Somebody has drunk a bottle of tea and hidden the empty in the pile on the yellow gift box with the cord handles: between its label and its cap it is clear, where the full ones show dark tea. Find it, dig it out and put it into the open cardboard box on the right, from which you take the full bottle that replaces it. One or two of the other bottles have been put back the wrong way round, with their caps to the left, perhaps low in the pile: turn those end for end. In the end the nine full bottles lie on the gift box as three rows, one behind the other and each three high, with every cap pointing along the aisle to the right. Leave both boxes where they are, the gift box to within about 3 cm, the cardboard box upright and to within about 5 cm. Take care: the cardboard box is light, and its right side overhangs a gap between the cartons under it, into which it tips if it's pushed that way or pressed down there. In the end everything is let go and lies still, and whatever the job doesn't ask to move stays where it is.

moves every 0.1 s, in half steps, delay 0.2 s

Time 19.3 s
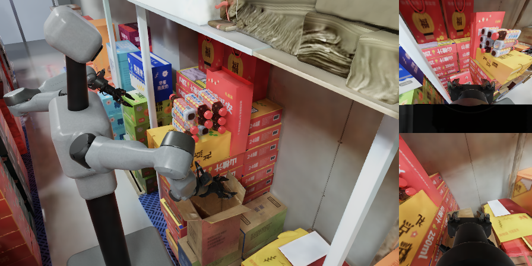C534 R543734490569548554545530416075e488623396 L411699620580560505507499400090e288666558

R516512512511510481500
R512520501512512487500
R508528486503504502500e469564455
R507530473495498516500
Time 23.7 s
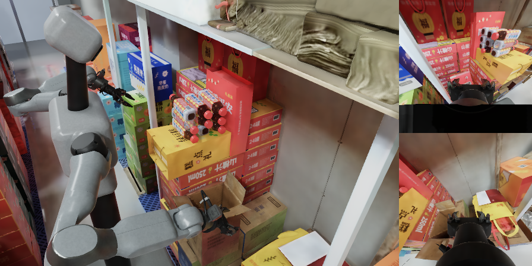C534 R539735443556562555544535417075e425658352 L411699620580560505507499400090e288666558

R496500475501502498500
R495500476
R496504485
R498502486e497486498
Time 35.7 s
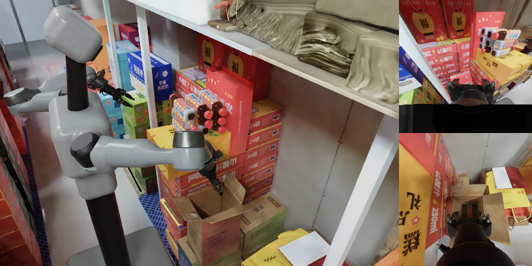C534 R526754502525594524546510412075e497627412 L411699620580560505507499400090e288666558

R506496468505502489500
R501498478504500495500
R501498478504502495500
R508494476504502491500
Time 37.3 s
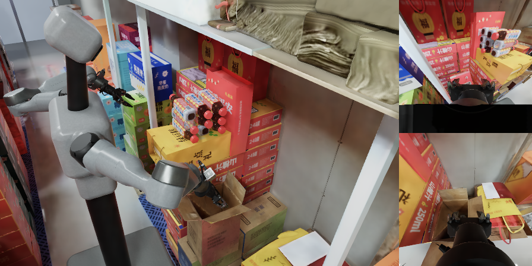C534 R533751482550579536546511412075e482634383 L411699620580560505507499400090e288666558

R501500471505502494500
R504498471506502492500
R508496469507504490500
R505498469506504492500
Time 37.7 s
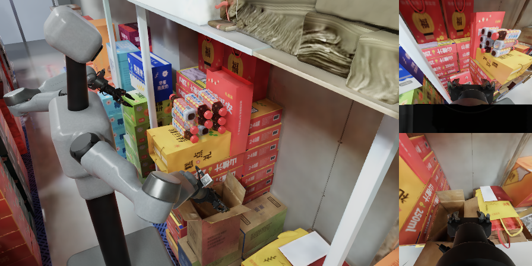C534 R534750476555574539546511412075e476638376 L411699620580560505507499400090e288666558

R504498471506502492500
R504496471507502490500
R504498471506504492500
R504498471506504492500
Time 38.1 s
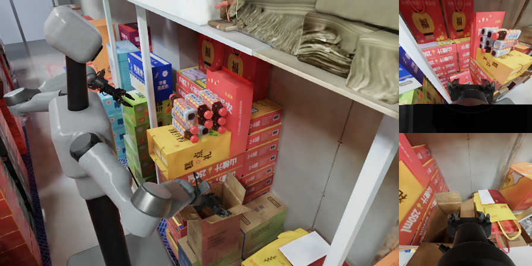C534 R536749471561568541546512412075e469642369 L411699620580560505507499400090e288666558

R506496472507502490500
R506498468506502492500
R509498464506504492500
R510496465507504490500
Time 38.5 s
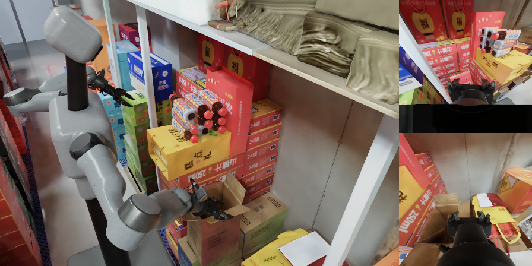C534 R537748466566562543546512412075e461646364 L411699620580560505507499400090e288666558

R509498467507504490500
R506502468506504492500
R505504466505502494500
R506502465506504492500
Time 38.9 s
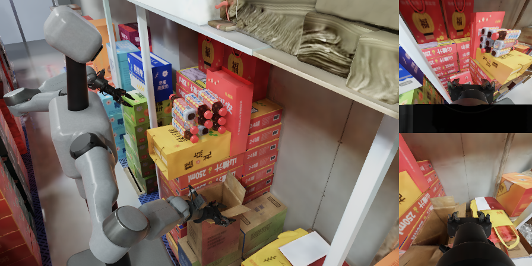C534 R539747460571555545546513412075e452651359 L411699620580560505507499400090e288666558

R509498464507504490500
R504502468503502492500
R505504469503504492500
R506500475505502494500e486502495
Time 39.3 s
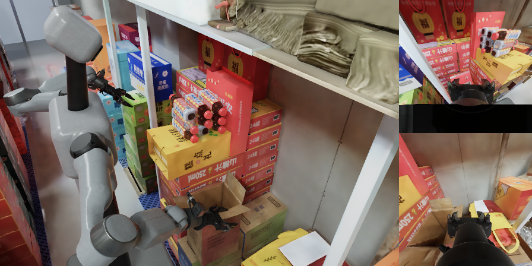C534 R540746455574548546546513412075e446654356 L411699620580560505507499400090e288666558

R502504477504502495500
R505500476502502494500
R500502483501500496500
R501504481502502497500
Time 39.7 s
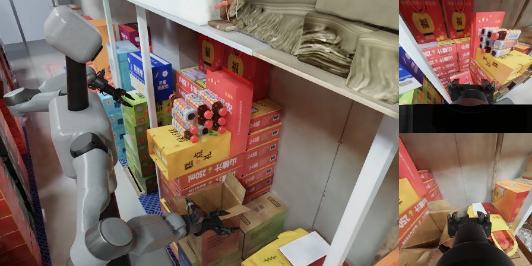C534 R541745450577543547546514412075e442655355 L411699620580560505507499400090e288666558

R502502484502502497500
R501502486502500497500
R502502487502500497500
R502504484502502497500
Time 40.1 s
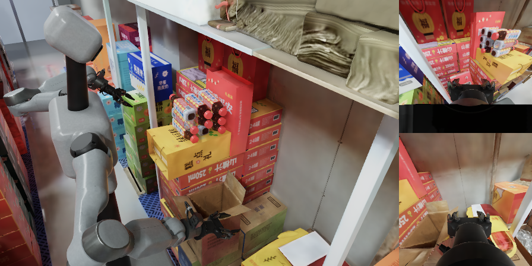C534 R542745448579540547546514412075e441655355 L411699620580560505507499400090e288666558

R501502488
R501500491500500497500
R503498490501500496500
R502500487502502497500
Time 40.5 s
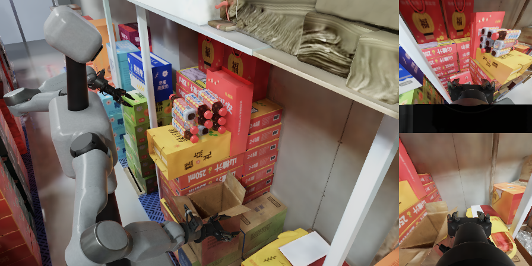C534 R542745445580537547546514412075e440656355 L411699620580560505507499400090e288666558

R502504487502502497500
R503500490
R501500491500500497500e478516496
R503498490501500496500e475518497
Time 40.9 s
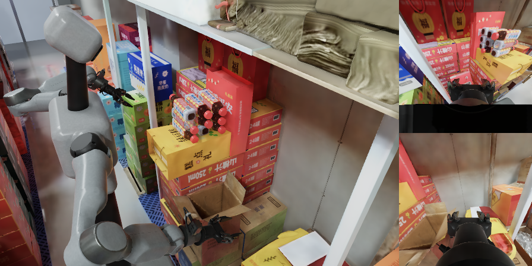C534 R543745443581535547545514412075e439656355 L411699620580560505507499400090e288666558

R504498488
R503498492
hold
hold
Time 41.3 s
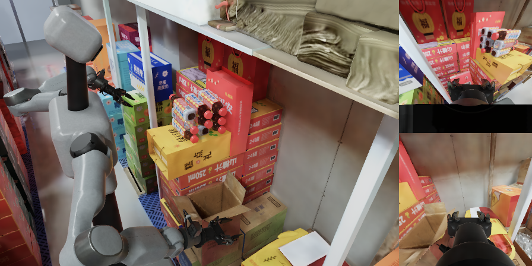C534 R543745442582533548546514412075e436658354 L411699620580560505507499400090e288666558

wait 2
Re478520499
Re457540498
R504498498e446550500
R503498500e443556503
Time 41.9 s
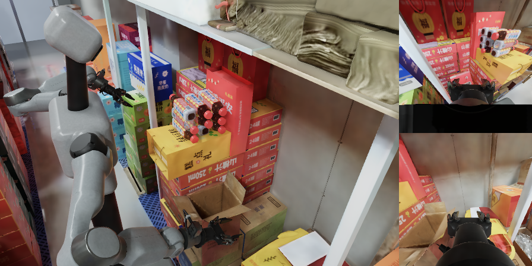C534 R543745442581534548546513412075e433660354 L411699620580560505507499400090e288666558

Re438560507
Re435566512
Re432570515
Re433572520
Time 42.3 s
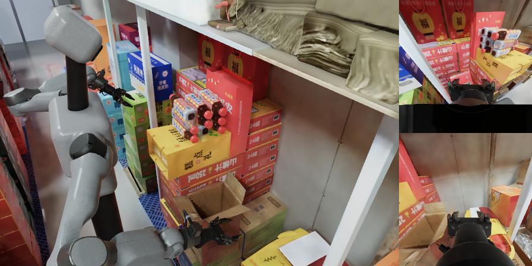C534 R543745441581533548546513412075e424668354 L411699620580560505507499400090e288666558

hold
hold
R498504503
R498504503
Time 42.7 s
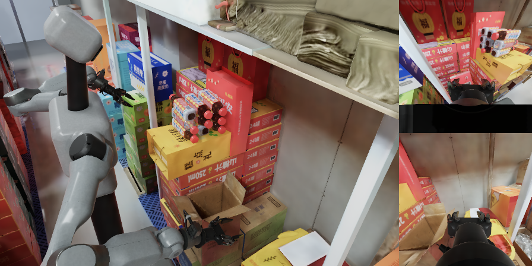C534 R543745441582532547545514412075e416676356 L411699620580560505507499400090e288666558

hold
hold
hold
hold
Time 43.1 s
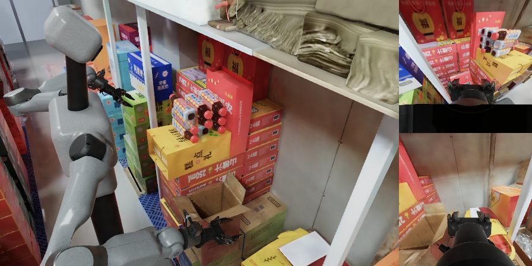C534 R543745442582533547545514412075e415678357 L411699620580560505507499400090e288666558

hold
hold
R496496509
R492492521
R489490529500500497500
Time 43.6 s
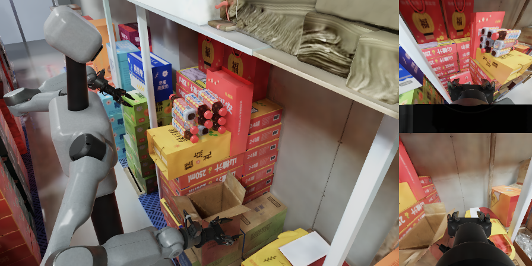C534 R543745442582533547546514412075e414679357 L411699620580560505507499400090e288666558

R488492531
R490494525
R490492525498500499500
R488492526
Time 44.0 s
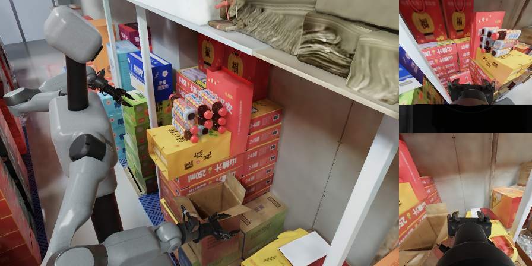C534 R542743446582532547545512412075e415679357 L411699620580560505507499400090e288666558

R486490532
R488490531498498499500
R488492531
R488492531498500499500
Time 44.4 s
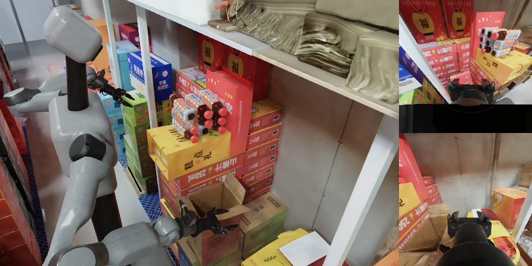C534 R540741451583532546545511412075e415681358 L411699620580560505507499400090e288666558

R489490532
R490490527
R490492525498498499500
R488492526
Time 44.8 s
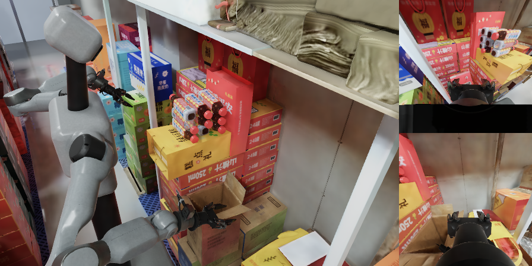C534 R538740457583532546545509411075e417682358 L411699620580560505507499400090e288666558

R488492531498500499500
R489490532
R488490531498500499500
R490490527
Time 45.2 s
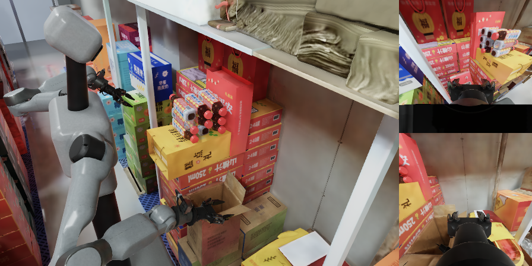C534 R536738461583532545545507411075e418684359 L411699620580560505507499400090e288666558

R490492525
R492492521
R491494519498498499500
R493496512
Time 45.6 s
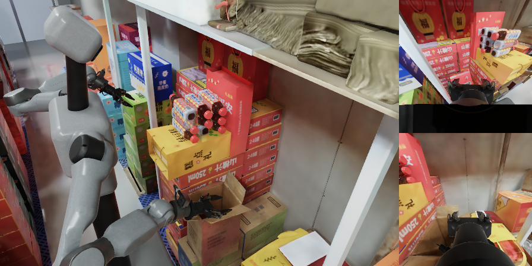C534 R534736466583532545545506411075e419686360 L411699620580560505507499400090e288666558

R495498511
R495498514
R494496515
R493496512
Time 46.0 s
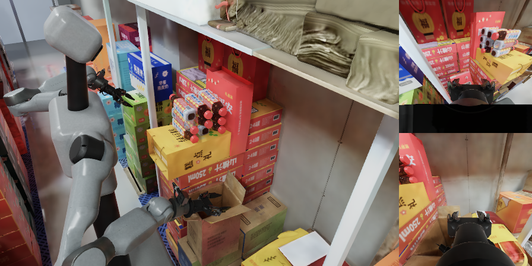C534 R533736468583532545546505411075e420687361 L411699620580560505507499400090e288666558

R495496511
R495498511498500499500
R495498511
R495498511
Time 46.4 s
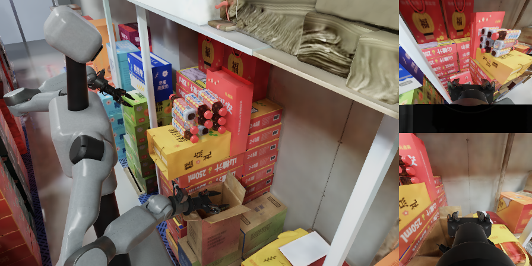C534 R532735471583532545546505411075e420689362 L411699620580560505507499400090e288666558

R496496509
R496496509
R495498511
R495498511
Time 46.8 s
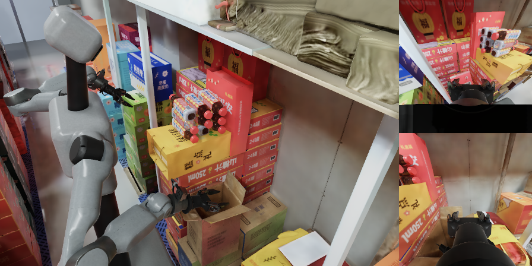C534 R532734472584532545546504411075e421690362 L411699620580560505507499400090e288666558

R495498511
R496496509498500499500
R496498509
R497498508
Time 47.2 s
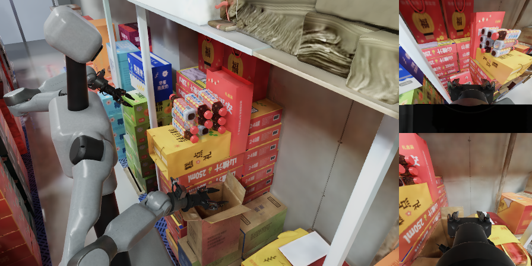C534 R531734474584531545546504411075e421691363 L411699620580560505507499400090e288666558

hold
hold
hold
hold
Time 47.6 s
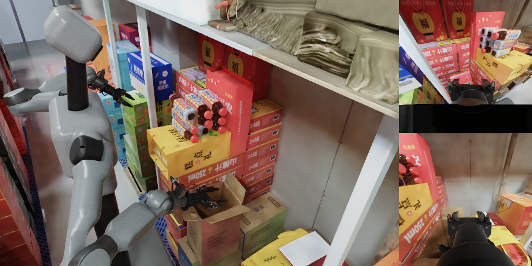C534 R531733475584531545546503411075e422692363 L411699620580560505507499400090e288666558

Re523482492
Re545464486
Re559454484
Re562450486
Re567446487
R501502496e571442490
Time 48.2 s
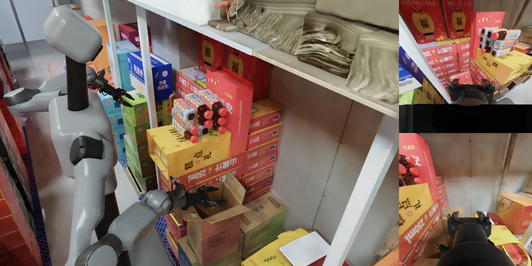C534 R531733475584531545546504411075e428687361 L411699620580560505507499400090e288666558

R502502494e576438494
R500502493e578436498
R501502491e578434502
R503502490e577434507
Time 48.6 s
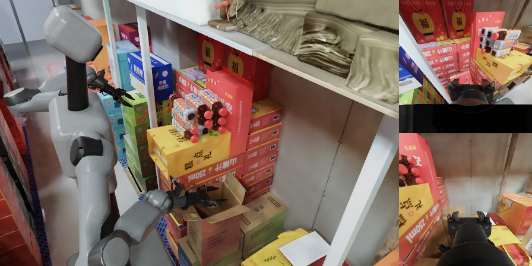C534 R530733476583531546547504412075e437680360 L411699620580560505507499400090e288666558

R504502488e576432511
R506502485e575432515
R507500480e575430520
R508502479e577428524
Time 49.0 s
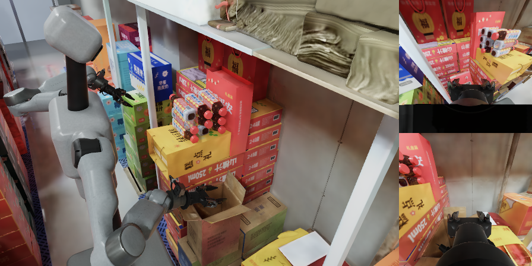C534 R530733478583531547548504412075e450671362 L411699620580560505507499400090e288666558

R510502473497506500500e579422528
R513502465497508500500e585414532
R515502459497510500500e592404537
R517502453497510500500e602390547
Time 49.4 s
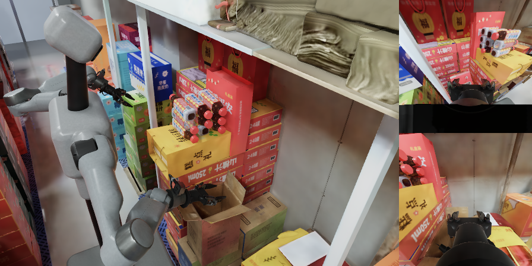C534 R529733480582531548550504413075e456668363 L411699620580560505507499400090e288666558

R518502449497512500500e614378558
R520504443496512499500e610378560
R520504438496514499500e600382556
R522504437496514499500e594386551
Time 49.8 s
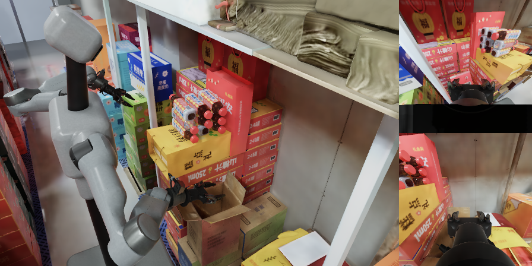C534 R528733483581531550551505414075e460666365 L411699620580560505507499400090e288666558

R522504432496514499500e585392547
R518502449496510499500e580402546
R515500459496508499500e576414545
R512500467496506499500e570422543
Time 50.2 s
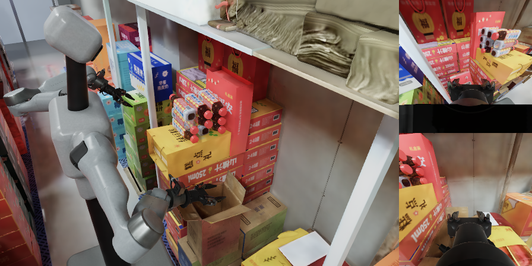C534 R529733480582531548549505413075e463662366 L411699620580560505507499400090e288666558

R511500471496506499500e564428542
R509498474e559434538
R509498477e553440536
R509498477e545444530
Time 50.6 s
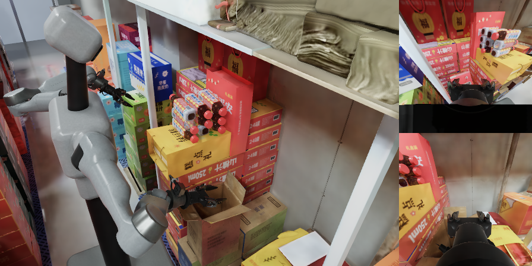C534 R529734478583532546547505412075e467658368 L411699620580560505507499400090e288666558

R510496475e537450524
R509496477e530458520
R510496480
R507496483
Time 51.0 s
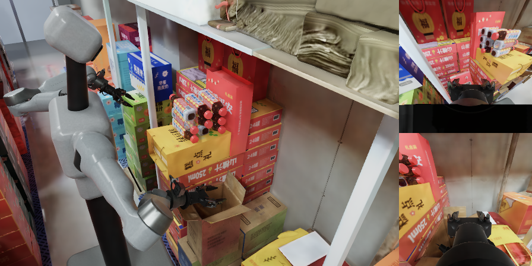C534 R530734478583532546547505412075e470655370 L411699620580560505507499400090e288666558

R502500487e513478509
R498504489e515480511
R500502493
R501502491
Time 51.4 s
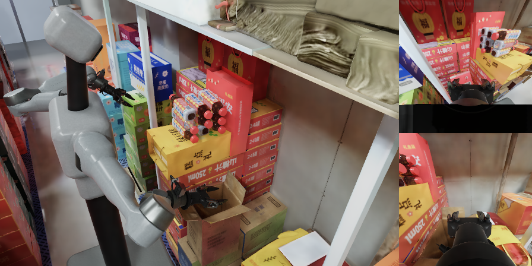C534 R531733476584532545546503411075e472653371 L411699620580560505507499400090e288666558

R501504488
R499504492
R498506493
R498504496
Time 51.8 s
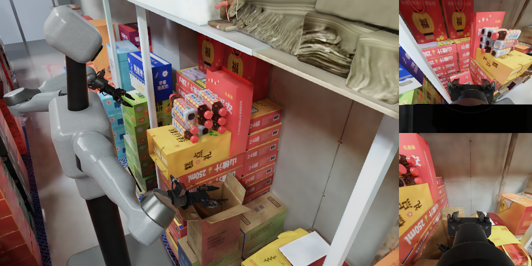C534 R531733476584531544546503411075e473652372 L411699620580560505507499400090e288666558

R498502496
hold
hold
hold
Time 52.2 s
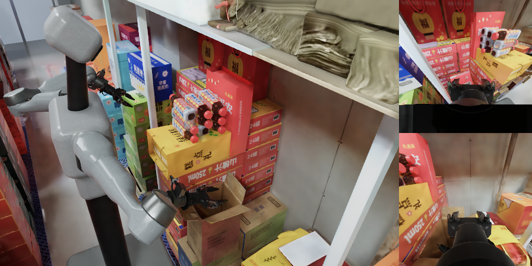C534 R531733475584532544546503411075e473651372 L411699620580560505507499400090e288666558

hold
L508492496503504500500
L515484489504508501500
L521480485506512502500e497452520
L518484486506510502500e496440519
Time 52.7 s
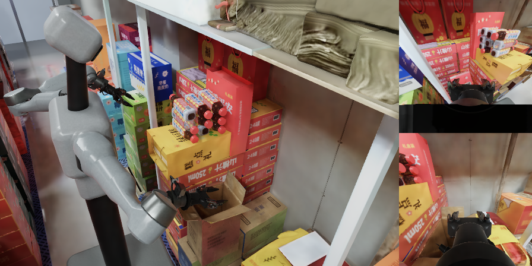C534 R531733475584532544546503411075e473651372 L412698620580559505506500400090e288665559

L515488486506510502500
L518484486506512502500
Re490508493 L521482485506512502500e502460521
Re490508493 L521482485506510502500e501452518
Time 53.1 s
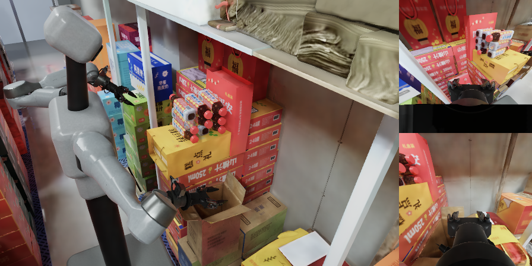C534 R531733475584532544546503411075e473651372 L416694617580560501498504400090e288657562

R500504497 L517484483506510502500
L519482484506512499500
L514488488504508501500e505470514
L514488491504508501500e505464514
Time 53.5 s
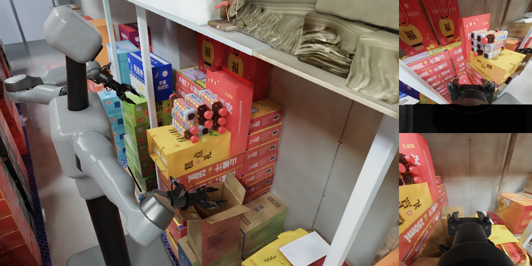C534 R531734475584532544546503411075e472652371 L420690615580560498491508401090e289651566

L517486487506510502500
L521482485506510502500
L519482484506512502500
Re490506493 L519482484506512502500
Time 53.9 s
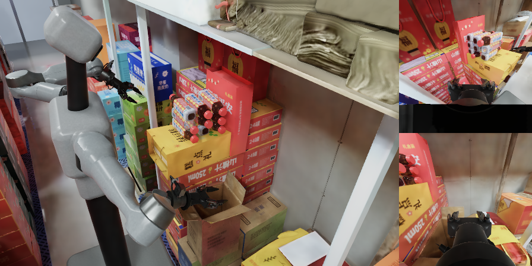C534 R531733475584532544546503411075e472652371 L423687613579561495485512402090e290647570

Re490508493 L518482489506510499500
L513486492504508501500
L514486491504508501500
L517484490506508502500
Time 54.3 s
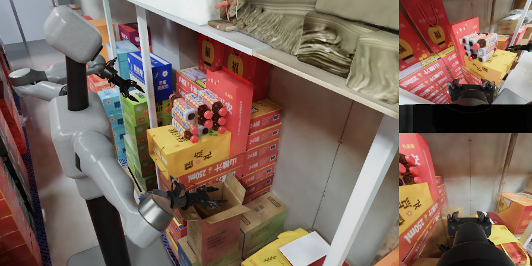C534 R531734475584532544546503411075e471653371 L427684610578562491477515404090e292647574

L518484489506510502500
L519482487507512500500
L518482489506510499500
L517480490504510501500
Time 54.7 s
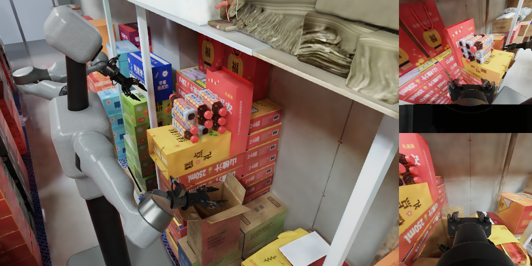C534 R531733475584532544546503411075e471653371 L430680607577563488471519406090e295647579

L512486494504508501500
R499502504500500503500 L515486493504508501500
R500504507498498506500 L517484490506508502500
R497502510498498506500e494502495 L518482489507510500500
